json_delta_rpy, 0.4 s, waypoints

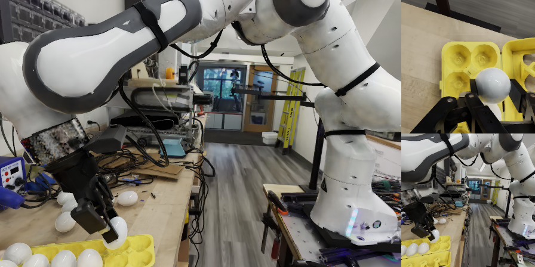R 554 208 107, -41 -12 -91, -30 95 1, 43. Camera 376 574 382, 4 -98 -20, -100 -5 5

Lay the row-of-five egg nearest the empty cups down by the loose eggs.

{"arm": {"position": {"x": 41.7, "y": -82.5, "z": 8.4}, "rotation": {"roll": 6.7, "pitch": -26.5, "yaw": -7.3}, "grip": 0.04}}
